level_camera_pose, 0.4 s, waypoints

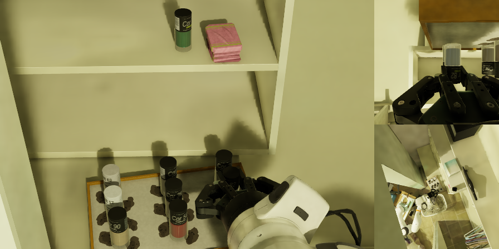R 60 625 635, -16 33 93, -99 0 -17, 26. Camera 1504, -1 63 77, 100 1 0
R515656409484533593401500483026

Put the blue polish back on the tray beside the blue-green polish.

R515658409483532593402500483000
